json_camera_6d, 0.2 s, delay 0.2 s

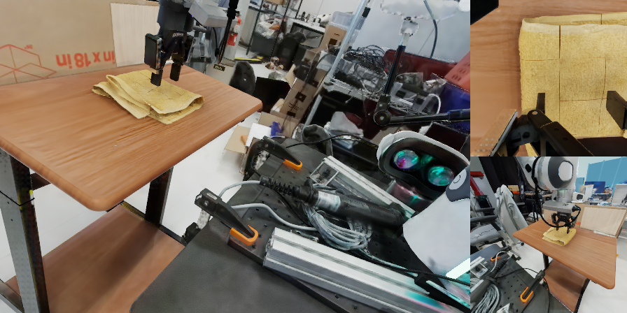R -157 -174 626, -29 81 50, -39 38 -84, 67. Camera 272, 28 -81 -52
{"arm": {"position": [-0.157, -0.174, 0.626], "rotation": [0.873, 0.440, -0.211, -0.393, 0.380, -0.837], "gripper": 0.067}}

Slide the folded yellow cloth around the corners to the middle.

{"arm": {"position": [-0.125, -0.225, 0.584], "rotation": [0.872, 0.444, -0.208, -0.392, 0.377, -0.839], "gripper": 0.088}}
